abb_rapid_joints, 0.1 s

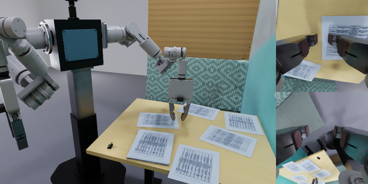R joints 154 -107 -62 -99 121 -143 -142, 356 -437 201, 0 2 -100, -100 3 0, 101. L joints -119 -54 130 -111 -48 106 0, 465 470 37, 0 0 -100, -75 -66 0, 50. Torso joints 314. Base. Head 16 52. Camera 1217 -515 672, -72 60 -34, 64 77 0
T_ROB_R: MoveAbsJ [153.7,-107.4,-61.9,-99.3,121.0,-142.6,-141.7], vmax, fine, tool0;
T_ROB_R: g_MoveTo 101.0;
T_ROB_L: MoveAbsJ [-118.5,-53.8,130.0,-111.1,-47.8,106.4,0.1], vmax, fine, tool0;
T_ROB_L: g_MoveTo 50.4;
Set_torso [314.0];
Set_base [0.0,0.0,0.0];
Set_head [16.4,51.5];

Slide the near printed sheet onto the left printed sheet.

T_ROB_L: MoveAbsJ [-117.2,-54.0,130.7,-109.7,-46.2,104.6,0.7], vmax, fine, tool0;
T_ROB_L: g_MoveTo 44.5;
